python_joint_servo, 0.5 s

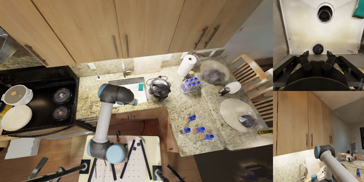R joints -192 -26 101 -164 -90 -21, 598 4 -13, -1 0 -100, 15 -99 0, 70. Camera 36 -145 1347, 45 0 -89, 0 -100 0
arm.servo_j([-3.358, -0.458, 1.763, -2.868, -1.572, -0.364])
arm.gripper.move(0.070)

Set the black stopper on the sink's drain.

arm.servo_j([-3.366, -0.377, 1.755, -2.944, -1.575, -0.373])
arm.gripper.move(0.044)
